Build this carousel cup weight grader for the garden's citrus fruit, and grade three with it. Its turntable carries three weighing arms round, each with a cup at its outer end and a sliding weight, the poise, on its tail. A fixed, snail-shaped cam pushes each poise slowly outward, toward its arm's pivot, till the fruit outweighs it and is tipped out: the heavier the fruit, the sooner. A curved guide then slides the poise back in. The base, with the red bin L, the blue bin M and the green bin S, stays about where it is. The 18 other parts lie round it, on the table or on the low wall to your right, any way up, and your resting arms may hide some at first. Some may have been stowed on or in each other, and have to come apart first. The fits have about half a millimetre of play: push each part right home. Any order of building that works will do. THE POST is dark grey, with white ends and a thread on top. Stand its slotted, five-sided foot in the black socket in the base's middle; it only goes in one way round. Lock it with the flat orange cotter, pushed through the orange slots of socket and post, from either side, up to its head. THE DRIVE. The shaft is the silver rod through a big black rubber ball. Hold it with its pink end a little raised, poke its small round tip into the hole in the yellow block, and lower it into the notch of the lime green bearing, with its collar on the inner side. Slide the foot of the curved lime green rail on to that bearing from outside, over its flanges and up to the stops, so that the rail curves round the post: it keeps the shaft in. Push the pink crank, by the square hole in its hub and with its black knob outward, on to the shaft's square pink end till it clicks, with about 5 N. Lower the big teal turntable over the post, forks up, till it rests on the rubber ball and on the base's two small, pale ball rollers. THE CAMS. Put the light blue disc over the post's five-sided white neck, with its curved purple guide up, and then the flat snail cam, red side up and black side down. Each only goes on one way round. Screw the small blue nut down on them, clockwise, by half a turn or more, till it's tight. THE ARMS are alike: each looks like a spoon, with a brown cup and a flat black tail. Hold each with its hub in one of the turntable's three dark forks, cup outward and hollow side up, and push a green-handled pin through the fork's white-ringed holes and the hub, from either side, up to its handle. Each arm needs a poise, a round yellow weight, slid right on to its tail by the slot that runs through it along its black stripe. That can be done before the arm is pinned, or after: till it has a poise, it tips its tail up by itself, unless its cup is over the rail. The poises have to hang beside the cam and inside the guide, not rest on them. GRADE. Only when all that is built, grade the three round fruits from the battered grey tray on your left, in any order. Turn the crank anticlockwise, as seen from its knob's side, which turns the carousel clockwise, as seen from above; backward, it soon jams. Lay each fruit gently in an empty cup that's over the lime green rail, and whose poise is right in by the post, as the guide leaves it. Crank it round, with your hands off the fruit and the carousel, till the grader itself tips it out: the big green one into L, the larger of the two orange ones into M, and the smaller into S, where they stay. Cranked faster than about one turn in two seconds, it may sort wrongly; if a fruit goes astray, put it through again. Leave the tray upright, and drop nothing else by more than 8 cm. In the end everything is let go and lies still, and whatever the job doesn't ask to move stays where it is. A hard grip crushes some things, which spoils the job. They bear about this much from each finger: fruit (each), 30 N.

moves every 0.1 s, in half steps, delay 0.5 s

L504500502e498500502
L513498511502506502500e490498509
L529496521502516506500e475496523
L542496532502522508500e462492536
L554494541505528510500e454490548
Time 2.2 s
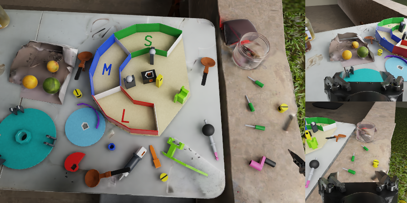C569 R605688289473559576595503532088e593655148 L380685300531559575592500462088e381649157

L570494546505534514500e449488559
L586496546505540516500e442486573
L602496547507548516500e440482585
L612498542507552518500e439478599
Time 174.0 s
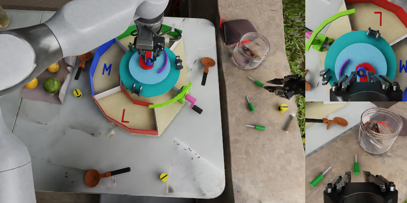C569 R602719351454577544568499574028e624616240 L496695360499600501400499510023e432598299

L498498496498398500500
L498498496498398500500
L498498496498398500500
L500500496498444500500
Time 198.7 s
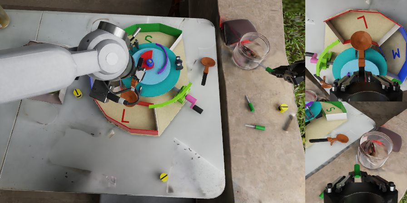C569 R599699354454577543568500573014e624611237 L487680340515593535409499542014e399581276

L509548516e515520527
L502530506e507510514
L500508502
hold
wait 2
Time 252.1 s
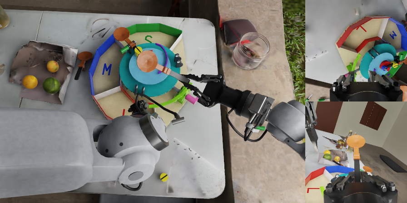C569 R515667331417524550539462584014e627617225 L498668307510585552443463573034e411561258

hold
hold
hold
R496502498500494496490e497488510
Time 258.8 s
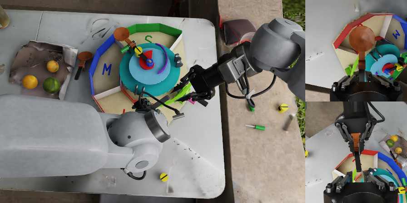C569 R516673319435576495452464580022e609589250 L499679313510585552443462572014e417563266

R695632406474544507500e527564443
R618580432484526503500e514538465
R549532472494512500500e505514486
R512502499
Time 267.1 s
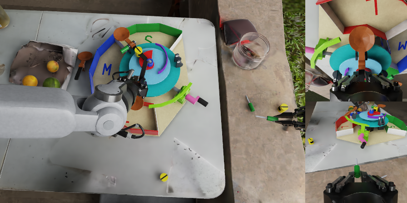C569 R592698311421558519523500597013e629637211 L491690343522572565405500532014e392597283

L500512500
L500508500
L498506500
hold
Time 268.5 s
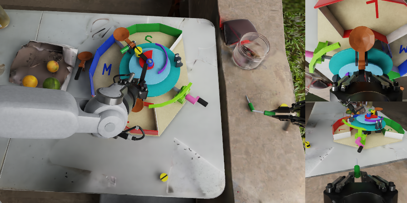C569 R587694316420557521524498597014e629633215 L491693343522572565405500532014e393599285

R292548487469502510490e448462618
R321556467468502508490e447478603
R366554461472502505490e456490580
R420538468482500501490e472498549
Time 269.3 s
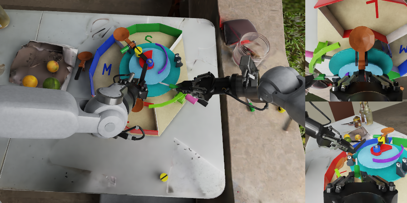C569 R512693334412545516530526592014e616609256 L491694343522572565405500532014e393599285

hold
R494500500506502496490
R490502501512502495490
R490500495508500498490
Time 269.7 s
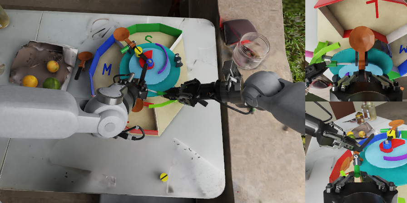C569 R505696331412546513530530590014e613608261 L491694343522572565405500532014e393599285

R498502496
R494502502
R488502505
R484500505
R486498505
R492500504
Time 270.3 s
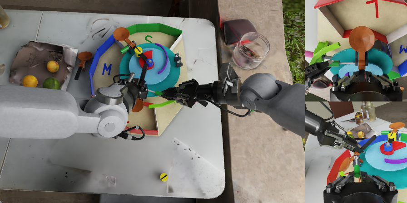C569 R504696331413547517531525592014e613608261 L491694343522572565405500532014e393599285

R492500504
R490500505
R488500505
R488500503
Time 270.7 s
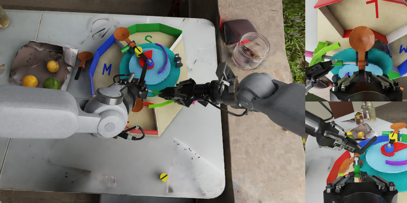C569 R502697332413547517531525592014e612608262 L491694343522572565405500532014e393599285

R488500503 L504500498
R488500503 L506500496
R490500503 L510500495
R488500503 L512498495
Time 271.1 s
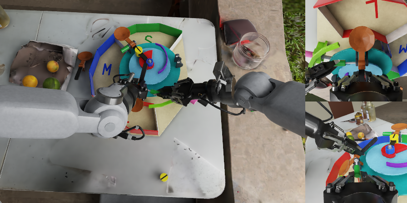C569 R500697332413547517531525592014e611607263 L490694343522572565405500532014e393599285

R488500503 L510498495
R490500503 L504500496
R492500502
R492500502
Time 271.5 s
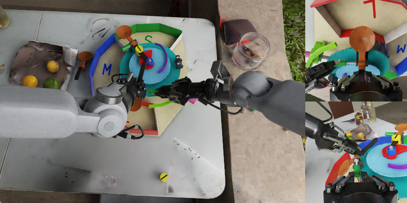C569 R498697333413547517531525592014e610607265 L489694343521572566405499531014e392599285

R492500504
R490500503
R494500502
hold
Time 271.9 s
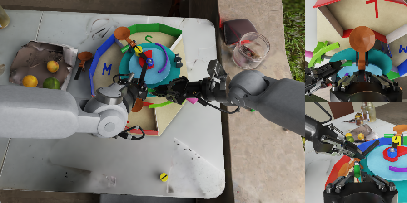C569 R496697334413547517531525592014e609607266 L490694343522572565405500532014e393599285

hold
hold
R500500500500500500514
R500500500500500500508
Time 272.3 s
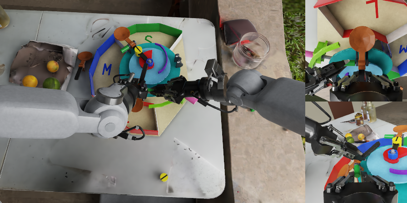C569 R495697334413547517531525592014e608607267 L491694343522572565405500532014e393599285

R500500500500500500506
hold
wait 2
R504498500
R508494498
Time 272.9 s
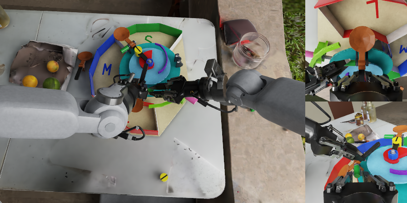C569 R495697334413547517531525592022e608607267 L491694343522572565405500532014e393599285

R512494499
R512496497
R510498497
R510496497
R510496497
R510496497
R510496495
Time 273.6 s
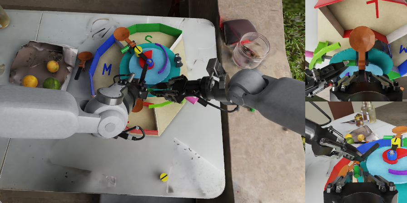C569 R496696334413547517531525592022e609607267 L491694343522572565405500532014e393599285

R510496497
R510496497
R510498497
R510498497
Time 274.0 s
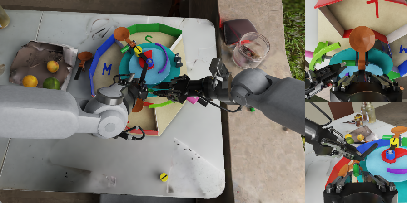C569 R497695334413547517531525592022e610607265 L491694343522572565405500532014e393599285

R506498496
R504500496
R502500496
hold
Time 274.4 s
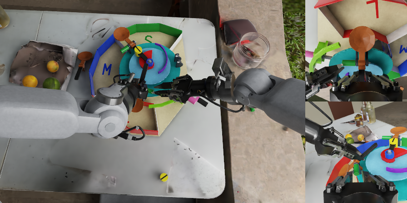C569 R499694334413547517531525592022e611606263 L491694343522572565405500532014e393599285

hold
hold
L500500500498500500514
L500500500498500500508
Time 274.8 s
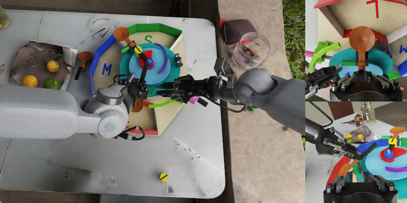C569 R500693333413547517531525592022e611606263 L491694343522572565405500532014e393599285

L500498502500500500506
L500496502
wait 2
L495480484
L488462467
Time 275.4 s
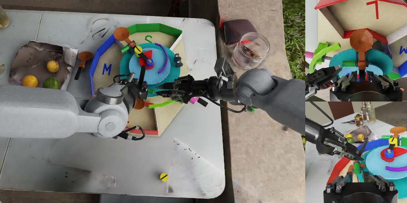C569 R500693333413547517531525592022e611606262 L491694342522573565405500532022e393599285

L495436476
L500420492
L502406504
L502406504
L502442506
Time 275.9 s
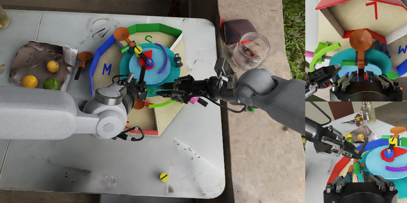C569 R500693333413547517531525592022e611606262 L490691341522573565405500532022e392598283

L502478506
hold
hold
L488514509496498502500e500500498
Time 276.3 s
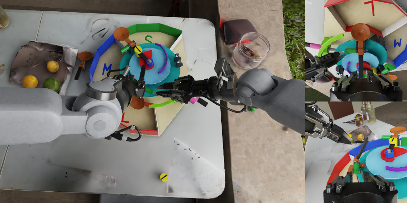C569 R500693333413547517531525592022e611606262 L489676338522574564405500532022e388592277

L458544532486496507500e500496496
L421574556473490511500e500490494
L390586567465484510500e502488492
L387576558470482508500e502488492
L416548540480486505500e502492494
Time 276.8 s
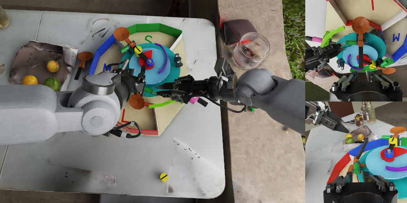C569 R500693333413547517531525592022e611606262 L489672339522573565405500532022e387590274

L461520518492494502500e502496498
L490502507
hold
hold
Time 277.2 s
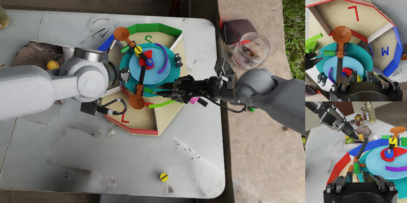C569 R500693333413547517531525592022e611606262 L477684346516584552404500528022e387589273

hold
hold
L488514505496498502500e506498504
L457544522488494501500e515496511
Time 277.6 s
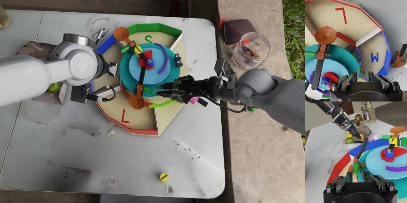C569 R500693333413547517531525592022e611606262 L466690351511589545403501523022e387588273

L412578542480486503500e525494519
L365596553478480507500e531496524
L347590552478478507500e533496526
L354568543482480507500e529498521
L396538529490486507500e519498515
L453514512498494504500e510500506
L492504504
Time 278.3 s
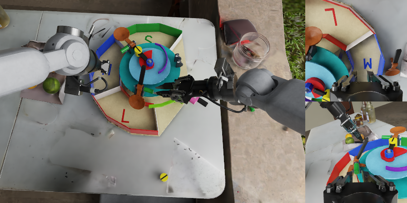C569 R500693333413547517531525592022e611606262 L455701356509593536402502518022e390587275

hold
hold
hold
R521500511506498496500e502498494
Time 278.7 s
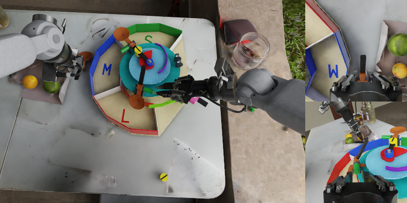C569 R500693333413547517531525592022e611606262 L432712363501596527400500506022e395586278

R580498532517492489500e511492479
R657496554527488477500e520488459
R719504559532486466500e527488445
R744510540526486461500e527492443
R725514519514490463500e523496451
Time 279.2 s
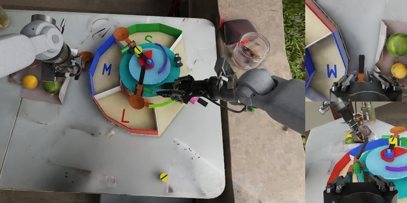C569 R501694333413547516530524592022e612606261 L431712363501596527400500506022e395586278

R654510508507496474500e514498469
R566500507505500490500e505498486
R514498503
hold
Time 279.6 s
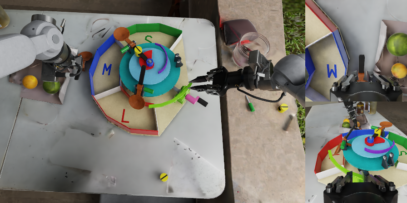C569 R528695338420558515522505597022e615604255 L432712363501596527400500506022e396586278

hold
hold
hold
R524512501500500494500e500500500
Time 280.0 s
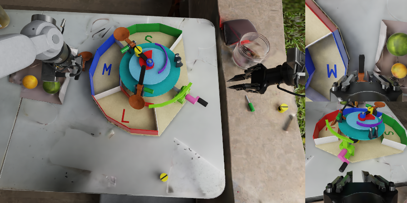C569 R560697340431570515517495598022e618604248 L431712363501596527400500506022e396586278

R584542496501496478500e500502504
R659572486498490460500e500504506
R712584471495488450500e499506510
R730574458491488447500e498506508
R707552452486490453500e498506508
R636526467490494469500e498504506
R555506489497498488500e498500504
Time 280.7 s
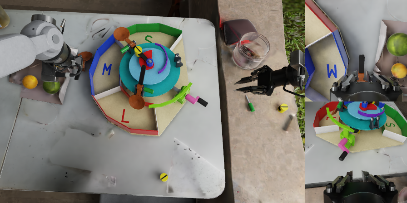C569 R572703339439578513512493599022e618604248 L431712363501596527400500506022e396586278

R510500501
hold
hold
hold
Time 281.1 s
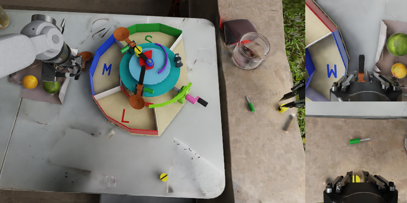C569 R613716329468595502501498600022e618605249 L431712363501596527400500506022e396586278

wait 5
R498504500498500498518
R498510500496500496518
R498512500496500496513
R498512500496502498500
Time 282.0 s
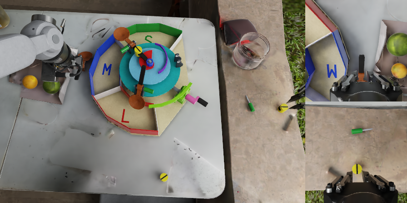C569 R618717329471596501501499600022e618605250 L431712363501596527400500506022e396586278

R496510500
R498508500
R498508500
R496510500
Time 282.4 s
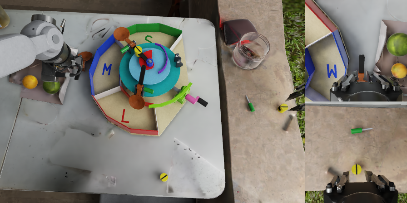C569 R617718329472596500501500600038e617605251 L431712363501596527400500506022e396586278

R496510500
R496510500e494496510
R496510498e494496510
R496510496
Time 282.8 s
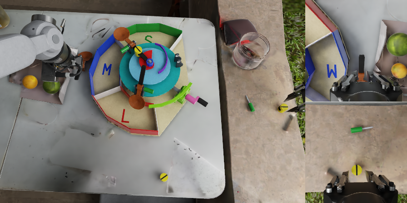C569 R617720329473596499502501600039e616605253 L431712363501596527400500506022e396586278

R496510496
R496508498
R498504498
hold
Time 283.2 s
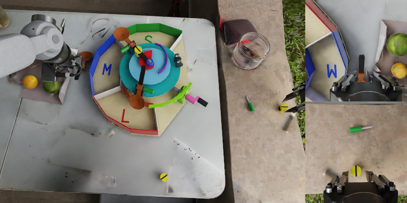C569 R616721330473596500502501600039e616605254 L431712363501596527400500506022e396586278

hold
hold
R498500500498500500461
R498500498498500500461
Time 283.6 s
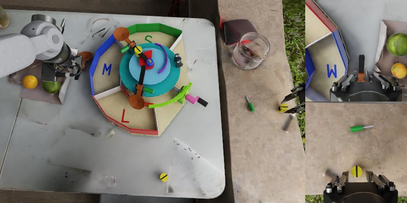C569 R616723329473596499502501600039e615605255 L431712363501596527400500506022e396586278

R500500500500500498473
R502500500500500500475
R500500498500500500475
R502500500500500500475
hold
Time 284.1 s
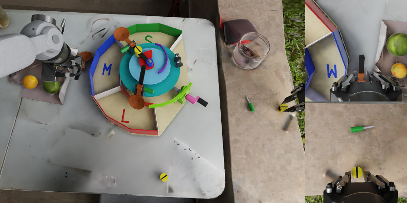C569 R616723329473596499502502600027e615605255 L431712363501596527400500506022e396586278

hold
hold
hold
R500466500
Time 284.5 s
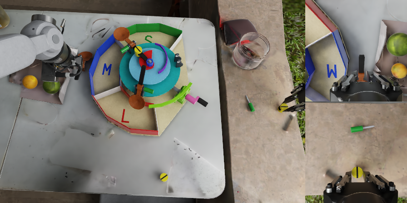C569 R616723329473596499502502600026e615605255 L431712363501596527400500506022e396586278

R500434500
R500416506
R498420500
R500420500
R500420500
R500454502e488472495
R502484504e488482505
R504502498
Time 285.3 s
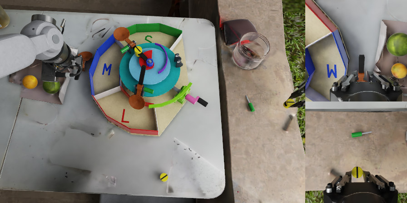C569 R616710329473596498501502600026e615601251 L431712363501596527400500506022e396586278

hold
hold
hold
R490494507500496496490e494494506
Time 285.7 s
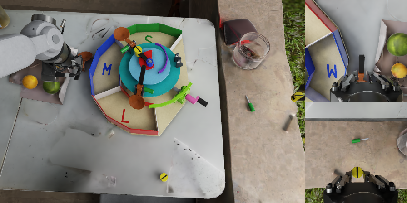C569 R615698329473596499501501600026e614596248 L431712363501596527400500506022e396586278

R461482526499484486490e479480523
R413466552500468470490e456464544
R364454571502454458490e433452563
R322450581507440450490e410448576
R286450583515430445490e392450583
R248452577525422443490e378458580
